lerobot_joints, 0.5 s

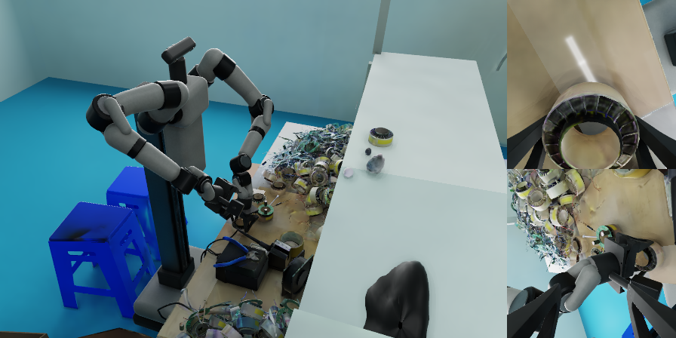R joints -49 106 -71 -125 129 38 -15, 288 -225 239, 34 71 -61, -26 -55 -79, 54. L joints -46 8 -92 -98 -1 54 -41, 263 -118 22, -8 -18 -98, -91 42 0, 66. Camera 726 -1209 1097, -29 77 -57, 94 35 0
{"right_j1.pos": -48.6, "right_j2.pos": 105.9, "right_j3.pos": -71.1, "right_j4.pos": -125.0, "right_j5.pos": 129.1, "right_j6.pos": 38.3, "right_j7.pos": -14.9, "right_grip.pos": 61, "left_j1.pos": -46.0, "left_j2.pos": 8.4, "left_j3.pos": -92.1, "left_j4.pos": -98.0, "left_j5.pos": -0.8, "left_j6.pos": 54.5, "left_j7.pos": -40.6, "left_grip.pos": 74}

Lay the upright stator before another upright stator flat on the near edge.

{"right_j1.pos": -48.6, "right_j2.pos": 105.9, "right_j3.pos": -71.1, "right_j4.pos": -125.0, "right_j5.pos": 129.1, "right_j6.pos": 38.3, "right_j7.pos": -14.9, "right_grip.pos": 60, "left_j1.pos": -46.5, "left_j2.pos": 8.7, "left_j3.pos": -92.0, "left_j4.pos": -98.9, "left_j5.pos": -0.5, "left_j6.pos": 54.6, "left_j7.pos": -40.7, "left_grip.pos": 90}
